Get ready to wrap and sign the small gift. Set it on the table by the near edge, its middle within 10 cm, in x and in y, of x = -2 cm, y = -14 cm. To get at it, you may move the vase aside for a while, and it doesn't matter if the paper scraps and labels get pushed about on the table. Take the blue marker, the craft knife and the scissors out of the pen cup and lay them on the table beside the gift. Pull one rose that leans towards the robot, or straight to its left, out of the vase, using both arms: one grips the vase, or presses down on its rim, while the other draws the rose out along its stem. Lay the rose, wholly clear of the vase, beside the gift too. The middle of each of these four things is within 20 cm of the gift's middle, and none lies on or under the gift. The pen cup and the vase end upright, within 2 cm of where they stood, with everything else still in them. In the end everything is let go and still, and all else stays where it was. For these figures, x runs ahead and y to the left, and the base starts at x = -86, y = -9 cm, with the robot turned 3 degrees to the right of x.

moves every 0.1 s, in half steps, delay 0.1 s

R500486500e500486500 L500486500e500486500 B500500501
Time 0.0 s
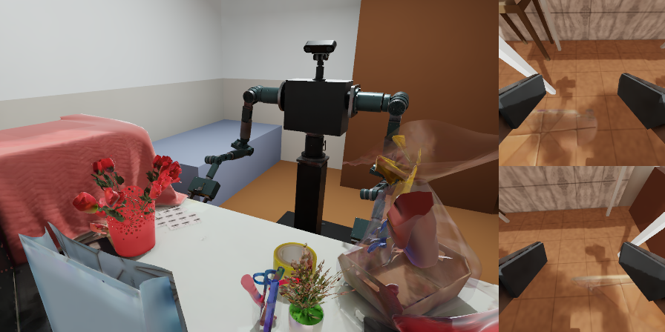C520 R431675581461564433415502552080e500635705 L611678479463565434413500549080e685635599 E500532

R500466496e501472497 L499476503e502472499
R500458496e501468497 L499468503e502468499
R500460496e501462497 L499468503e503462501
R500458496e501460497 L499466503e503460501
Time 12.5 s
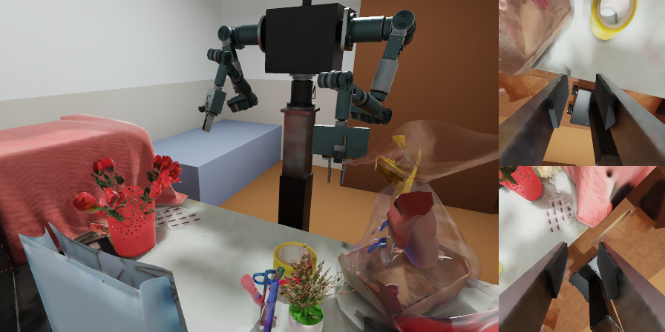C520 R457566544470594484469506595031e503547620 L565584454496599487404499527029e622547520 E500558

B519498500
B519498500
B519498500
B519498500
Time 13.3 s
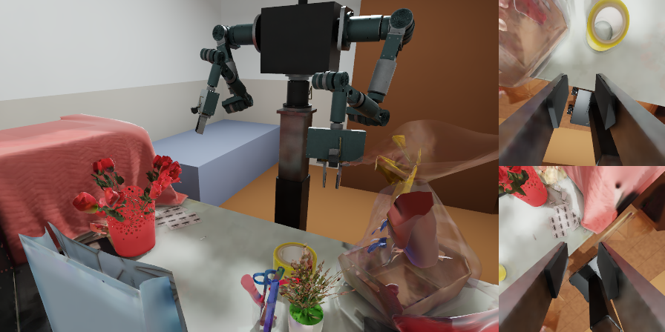C520 R452566535470594484469506595031e498547612 L560584446496599487404499527029e616547512 E500558

B520498500
B520498500
B520498500
B519498500
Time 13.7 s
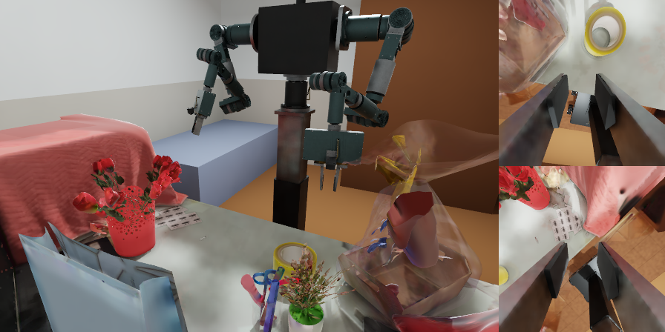C520 R449566531470594484469506595031e495547608 L557584441496599487404499527029e613547508 E500558

B519498500
B519498500
B519498500
B519498500
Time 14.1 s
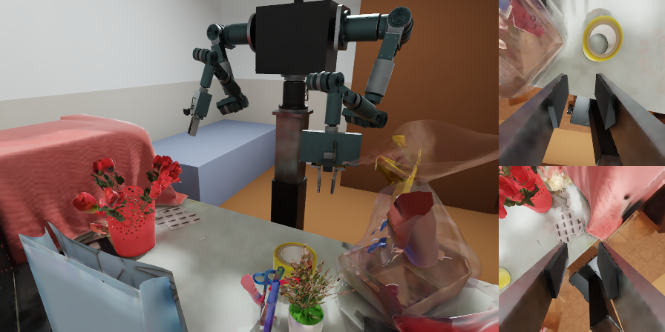C520 R446566527470594484469506595031e492547604 L554584437496599487404499527029e610547504 E500558

B519497500
B520497500
B520497500
B520498500
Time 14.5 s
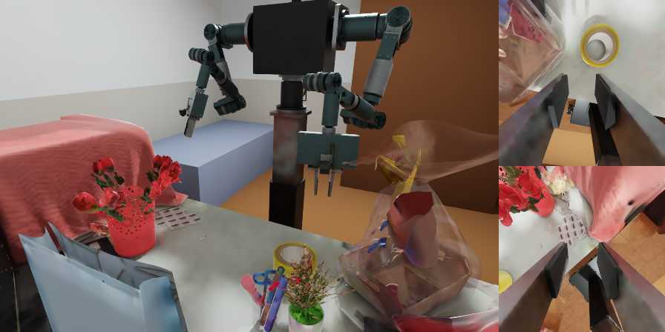C520 R443566523470594484469506595031e489547600 L551584433496599487404499527029e607547500 E500558

B519498500
B519498500
B519498500
B519498500
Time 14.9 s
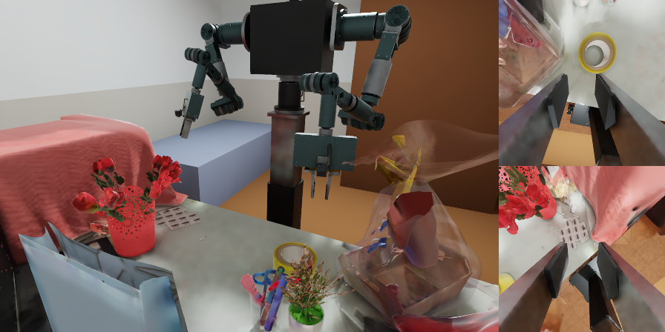C520 R440566519470594484469506595031e486547595 L548584429496599487404499527029e604547495 E500558

B519498500
B519498500
B520498500
B520498500
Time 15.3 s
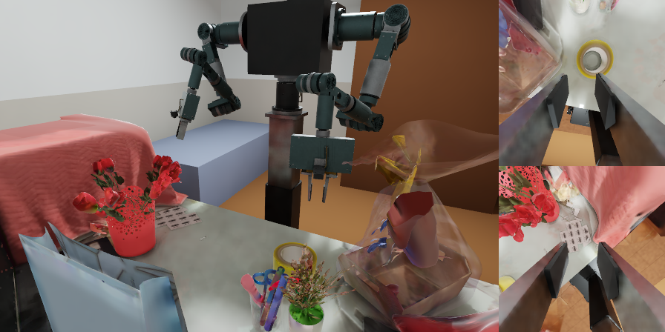C520 R437566515470594484469506595031e483547591 L545584425496599487404499527029e602547491 E500558

B520498500
B519498500
B519498500
B519498500
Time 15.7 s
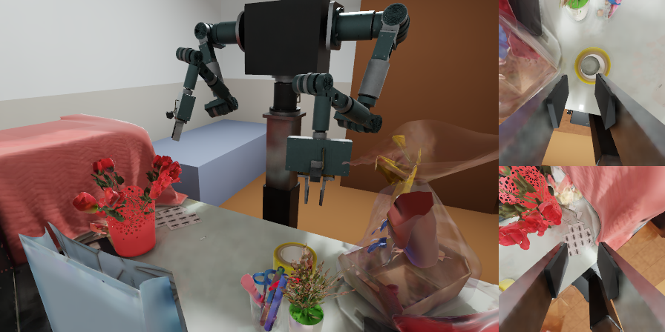C520 R435566510470594484469506595031e480547587 L542584420496599487404499527029e599547487 E500558

B519498500
B519498500
B519498500
B519498500
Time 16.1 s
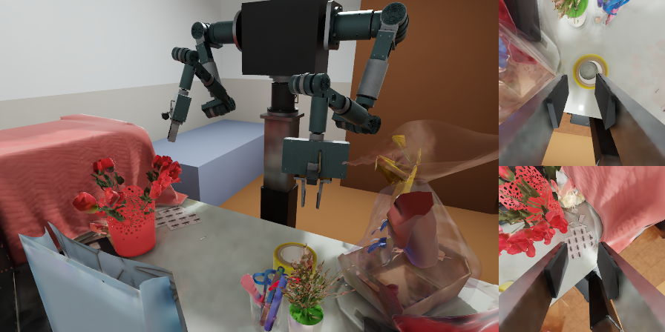C520 R432566506470594484469506595031e478547583 L540584416496599487404499527029e596547483 E500558

B520498500
B520498500
B520497500
B519497500
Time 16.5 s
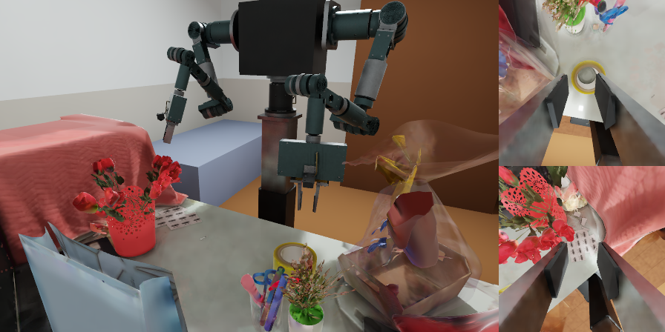C520 R429566502470594484469506595031e475547579 L537584412496599487404499527029e593547479 E500558

B519497500
B519498500
B519498500
B520498500
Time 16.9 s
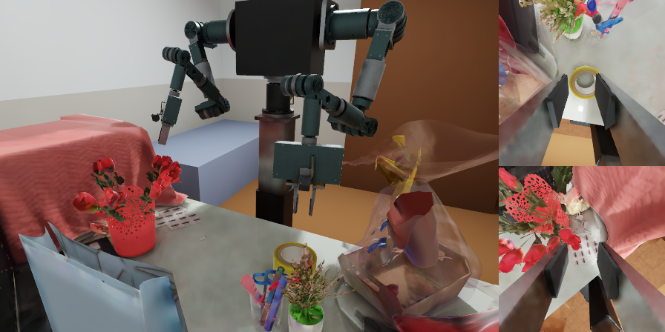C520 R426566498470594484469506595031e472547574 L534584408496599487404499527029e590547475 E500558

B520498500
B519498500
B519498500
B519498500
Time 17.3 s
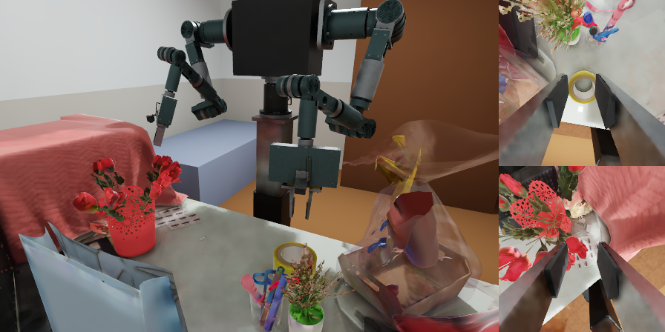C520 R423566494470594484469506595031e469547570 L531584404496599487404499527029e587547470 E500558

B519498500
B520498500
B520498500
B520498500
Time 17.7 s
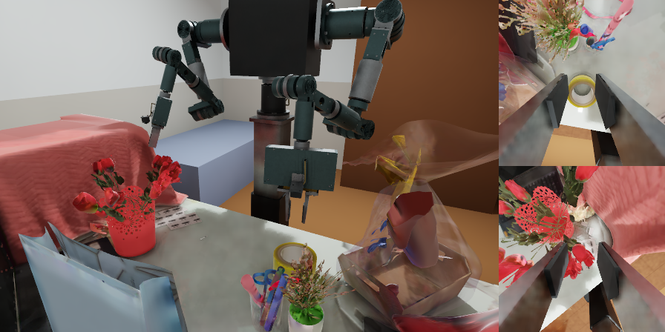C520 R420566489470594484469506595031e466547566 L528584400496599487404499527029e584547466 E500558

B519498500
B519498500
B519498500
B519498500
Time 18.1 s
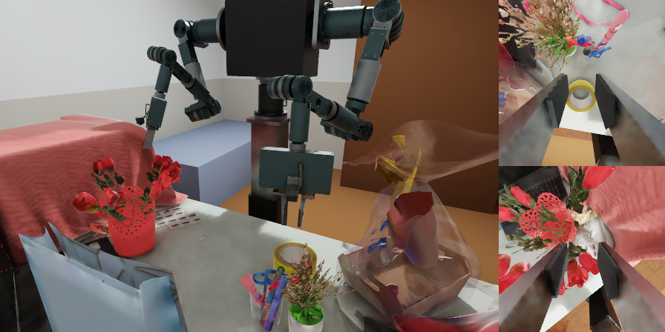C520 R417566485470594484469506595031e463547562 L525584395496599487404499527029e581547462 E500558

B519498500
B519498500
B519498500
B519498500
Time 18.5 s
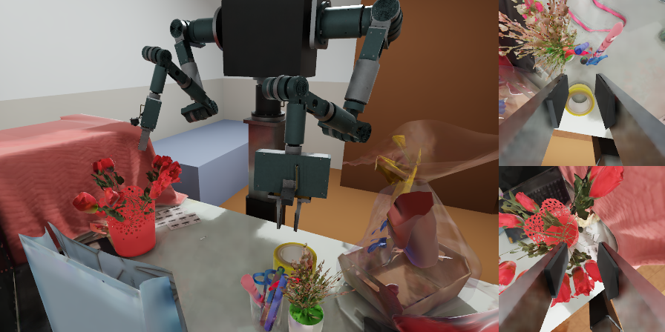C520 R415566481470594484469506595031e460547558 L522584391496599487404499527029e579547458 E500558

B515498500
B510498500
B505498500
hold
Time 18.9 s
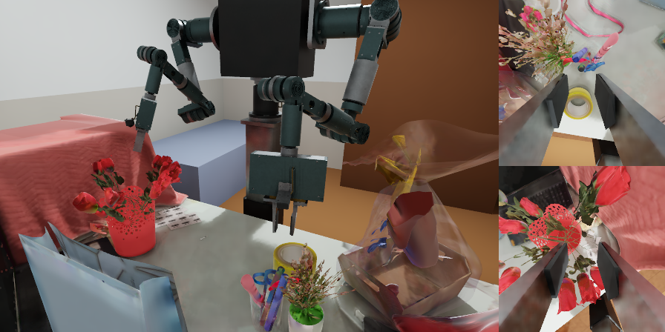C520 R412566478470594484469506595031e458547555 L520584388496599487404499527029e576547455 E500558

hold
hold
R496514498
R491530493
R487558489501498497500e451524524
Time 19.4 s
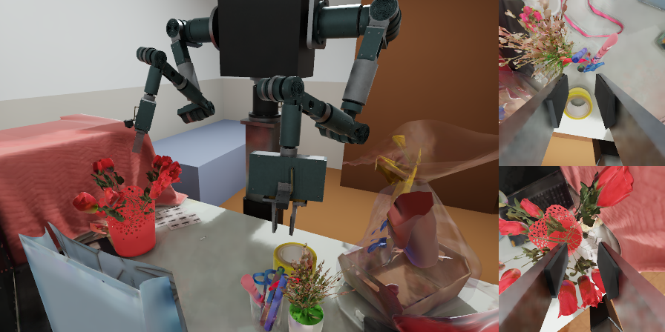C520 R412568477470594484469507595031e457547555 L520584388496599487404499527029e576547454 E500558

R483580487e436530533
R474592487501498502500
R476590486
R481578491503498501500e450516522
